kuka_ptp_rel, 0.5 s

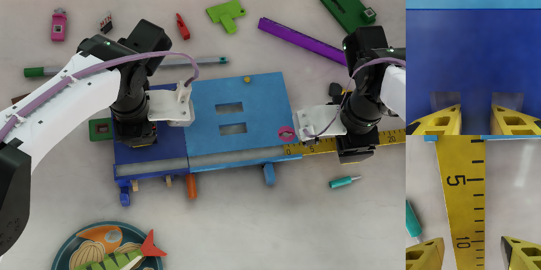R joints 4 109 78 -58 0 -92, 351 -285 47, 1 0 -100, 99 11 1, 47. L joints -31 125 100 -59 4 52, 378 69 41, 5 -10 -99, -99 -13 -4, 21. Camera 3 2 859, 40 -5 -91, -3 -100 4

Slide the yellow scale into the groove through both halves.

R: PTP_REL {A1 -2.70, A2 0.58, A3 0.13, A4 0.43, A5 0.02, A6 -2.58}
R: GRIP(47.2)
L: GRIP(0.0)
